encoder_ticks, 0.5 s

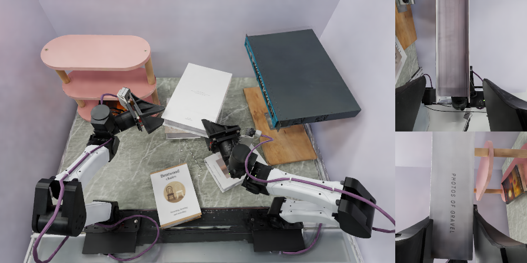R joints 60 61 31 30 42 90, 254 -40 295, 95 31 0, 0 0 -100, 39. L joints -6 72 37 36 54 -89, 298 114 299, 49 -87 2, -3 0 100, 75. Camera -179 8 966, 52 -2 -85, -2 -100 2
2728,2743,2400,2387,2527,3070,39,1976,2864,2470,2454,2662,1030,75

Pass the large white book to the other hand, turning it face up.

2728,2743,2401,2391,2527,3070,29,2140,2768,2404,2409,2853,1030,75
